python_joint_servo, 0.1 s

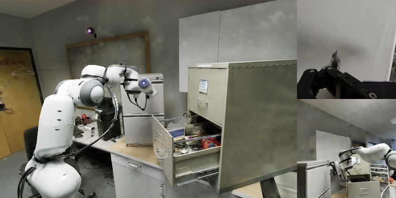R joints 1 16 5 -91 81 159 1, 822 100 570, 83 46 -31, 28 15 95, 88. Camera -173 -562 784, 81 54 -23, 55 -84 -5
arm.servo_j([0.023, 0.277, 0.088, -1.585, 1.418, 2.767, 0.014])
arm.gripper.move(0.088)

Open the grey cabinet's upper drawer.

arm.servo_j([0.007, 0.261, 0.099, -1.589, 1.482, 2.754, -0.054])
arm.gripper.move(0.087)
